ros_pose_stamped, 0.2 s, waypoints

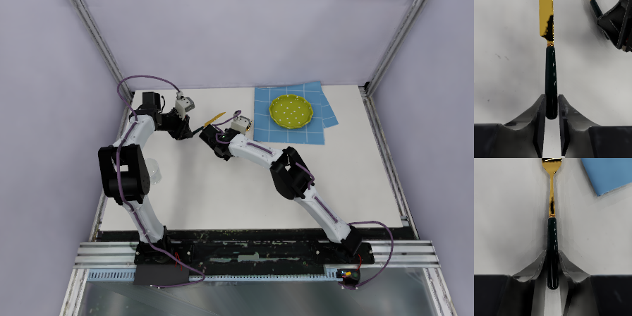R 431 61 26, 70 -29 -65, -45 -89 -9, 13. L 438 238 117, 40 -66 -64, -80 -59 12, 14. Camera -162 26 955, 50 3 -87, 0 -100 -3
right_pose: {position: {x: 0.4306, y: 0.0605, z: 0.0264}, orientation: {x: 0.880, y: -0.229, z: 0.412, w: 0.059}}
right_gripper: {position: 0.0135}
left_pose: {position: {x: 0.4385, y: 0.2377, z: 0.1173}, orientation: {x: 0.821, y: -0.384, z: 0.351, w: 0.235}}
left_gripper: {position: 0.0138}

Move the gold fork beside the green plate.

right_pose: {position: {x: 0.4286, y: 0.0565, z: 0.0744}, orientation: {x: 0.879, y: -0.229, z: 0.414, w: 0.063}}
right_gripper: {position: 0.0000}
left_pose: {position: {x: 0.4382, y: 0.2377, z: 0.1179}, orientation: {x: 0.823, y: -0.381, z: 0.352, w: 0.230}}
left_gripper: {position: 0.0000}
